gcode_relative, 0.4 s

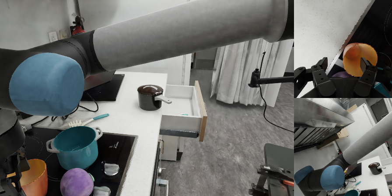R 721 318 289, 10 -9 -99, 75 -65 14, 66. Camera 375 444 614, 39 -81 -45, -90 -43 0

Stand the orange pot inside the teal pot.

G91 G1 X-0.2 Y0.4 Z0.7 A0.0 B0.0 C0.0 S66.6
